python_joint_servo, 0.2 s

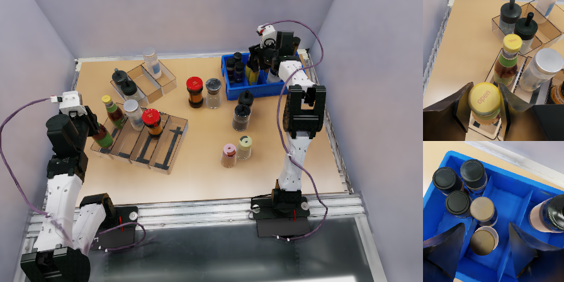R joints -4 122 98 -10 -26 -17, 582 -278 142, 76 40 -51, 46 -89 0, 58. L joints 6 40 32 -7 0 0, 294 337 219, 96 10 -28, 10 -100 0, 32. Camera -200 -49 955, 46 -2 -89, -6 -100 0
right.servo_j([-0.073, 2.127, 1.706, -0.183, -0.461, -0.301])
right.gripper.move(0.058)
left.servo_j([0.109, 0.694, 0.555, -0.128, 0.004, 0.000])
left.gripper.move(0.032)

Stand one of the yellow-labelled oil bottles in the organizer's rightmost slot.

right.gripper.move(0.018)
left.servo_j([0.115, 0.700, 0.538, -0.108, 0.018, 0.003])
left.gripper.move(0.015)
